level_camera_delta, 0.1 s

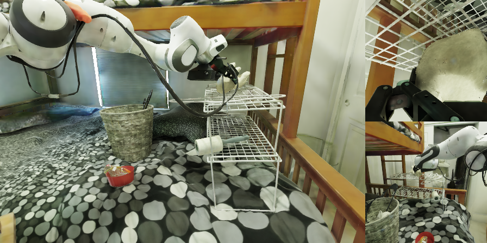R 203 98 879, 63 63 45, -62 6 78, 81. Camera 505, 0 30 95, 100 0 0

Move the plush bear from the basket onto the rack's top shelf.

R500499505499497497461
